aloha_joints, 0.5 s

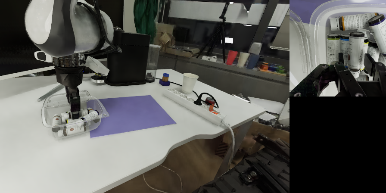R joints 10 37 13 -117 -15 153 -58, 537 234 42, 0 0 -100, -100 -2 0, 42. Camera 69 259 334, 76 -49 -44, -49 -86 12
[0.172, 0.650, 0.225, -2.045, -0.268, 2.678, -1.008, 0.47]

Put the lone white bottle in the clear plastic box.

[0.112, 0.462, 0.299, -2.089, -0.202, 2.532, -1.052, 0.48]
